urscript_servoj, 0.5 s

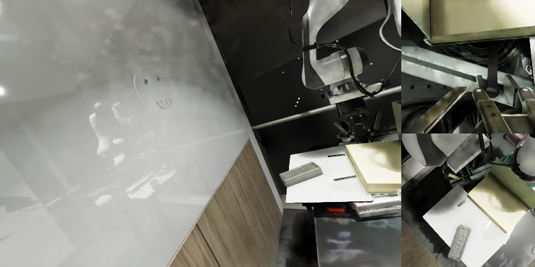R joints -22 3 -28 -170 33 147 7, 156 -134 53, 0 46 -89, 100 1 0, 30. Camera 226 604 444, 62 -76 -18, -74 -50 -44
servoj([-0.3921, 0.0467, -0.4950, -2.9606, 0.5703, 2.5617, 0.1266])
rq_move(169)

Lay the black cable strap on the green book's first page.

servoj([-0.3915, 0.0412, -0.4997, -2.9594, 0.5425, 2.5539, 0.1537])
rq_move(255)
